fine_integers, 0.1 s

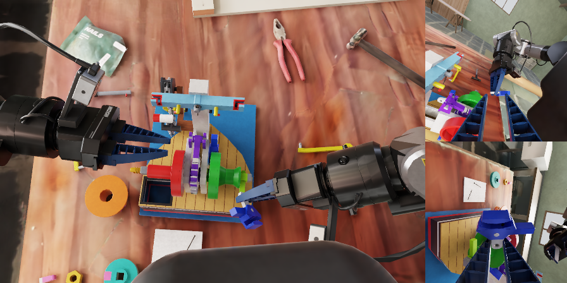R 257 -73 183, -3 83 -55, -6 55 83, 17. L 326 59 281, -17 -98 -9, -83 9 55, 27. Camera 134 -7 775, 37 -3 -93, -7 -100 0
25691,-7335,18319,995,-27665,-14840,1693,32593,5918,28051,14265,-9274,6145,2719

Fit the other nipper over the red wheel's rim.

27827,-4088,20884,-3240,-25871,-16272,245,32580,5917,28041,14263,-9277,6136,2684
